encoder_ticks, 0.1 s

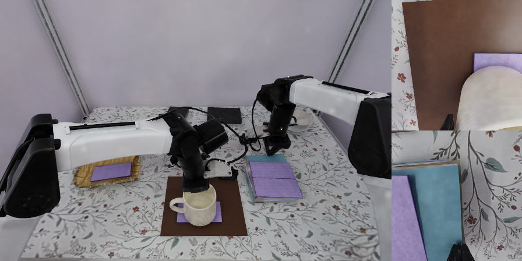R joints 19 129 114 -75 -1 -69, 408 -247 77, -1 0 -100, 100 -2 -1, 0. L joints -57 130 112 -59 0 31, 270 -15 69, 14 -18 -97, -99 -4 -13, 10. Camera -81 -20 578, 77 4 -64, 4 -100 -1
2269,3520,3343,1189,2040,1262,0,1402,3525,3320,1375,2043,2402,10

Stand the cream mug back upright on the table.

2269,3520,3343,1189,2040,1262,0,1409,3474,3309,1380,2046,2414,0
